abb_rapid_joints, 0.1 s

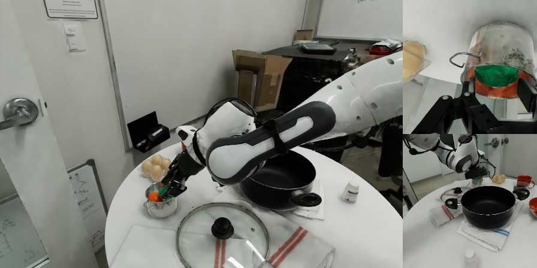R joints -8 91 30 -46 -14 165 -48, 868 135 76, 52 32 -79, -65 74 -13, 51. Camera 459 503 542, 52 -72 -46, -81 -59 0
MoveAbsJ [-8.1,90.7,30.5,-45.7,-14.4,164.8,-48.0], vmax, fine, tool0;
g_MoveTo 50.8;

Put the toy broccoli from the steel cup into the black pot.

MoveAbsJ [-5.2,96.9,32.0,-35.5,-13.6,162.2,-49.8], vmax, fine, tool0;
g_MoveTo 50.9;
